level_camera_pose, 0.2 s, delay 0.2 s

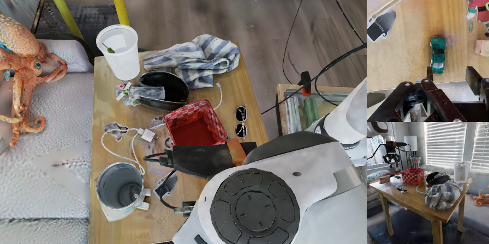R 69 553 76, 3 99 15, 100 -4 4, 50. Camera 649, 0 89 45, 100 0 0
R517638269503599515600496504050

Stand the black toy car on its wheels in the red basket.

R516638268499599514600500507050
